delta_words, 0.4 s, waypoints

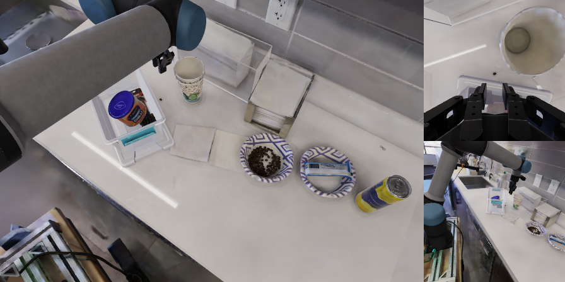R -145 576 534, -7 100 -6, 61 -1 -79, 24. Camera 725, 0 89 45, 100 0 0

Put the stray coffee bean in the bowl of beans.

R left 12 down 130 near 11 tipaway 0 open 1
